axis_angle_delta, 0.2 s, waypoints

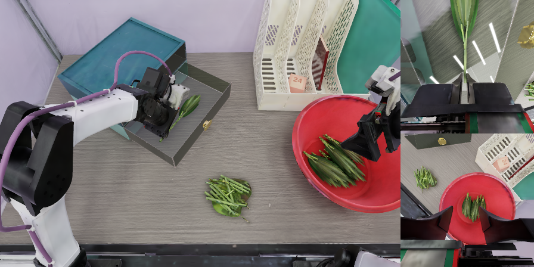R 278 -327 221, 52 54 -66, 73 -68 3, 71. L 390 129 30, 34 -23 -91, -54 -84 1, 6. Camera -7 4 707, 50 2 -86, 1 -100 -2

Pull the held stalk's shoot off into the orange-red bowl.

right position: -0.5 2.2 1.2; rotation: 0.03 -0.56 0.83 6.5; gripper: 7.2
left position: 0.0 0.0 5.8; rotation: -0.40 -0.91 0.00 3.2; gripper: 0.2
